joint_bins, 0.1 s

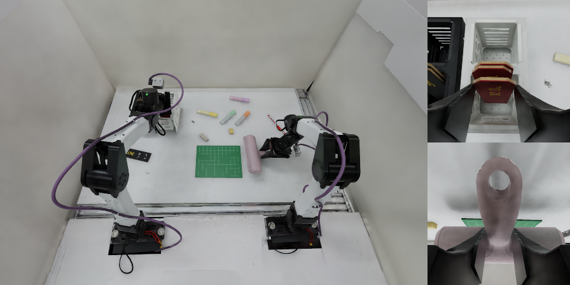R joints -5 104 66 -55 -20 84, 306 -236 53, -1 34 -94, -100 -2 0, 29. L joints -12 105 75 2 -6 -3, 525 227 160, 89 -4 -46, -5 -100 -1, 49. Camera -110 19 852, 52 -3 -85, -4 -100 0

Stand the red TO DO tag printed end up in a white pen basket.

128 128 128 128 128 128 0 128 128 128 128 128 128 111
